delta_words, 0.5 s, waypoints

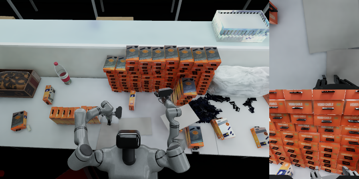R 187 1095 649, -12 59 80, 99 1 15, 66. L -234 1339 487, -7 100 1, -11 0 -99, 25. Camera 1372, -1 85 52, 100 2 0

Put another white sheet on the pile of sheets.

L down 20 near 1 cw 1 open 1
